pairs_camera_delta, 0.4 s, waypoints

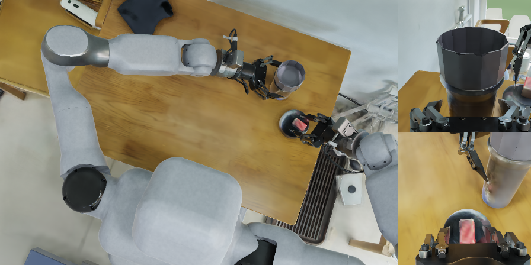R 297 -25 1377, -49 -24 84, 59 -80 12, 51. L 257 -149 1377, 87 18 45, -13 98 -15, 87. Camera 2171, 0 -15 -99

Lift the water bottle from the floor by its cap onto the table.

R: position x=+4 y=+4 z=-7 rotation rx=+0.1 ry=-0.4 rz=-0.8 grip=+2 | L: position x=-9 y=+0 z=-4 rotation rx=-0.1 ry=-0.2 rz=-0.5 grip=+1
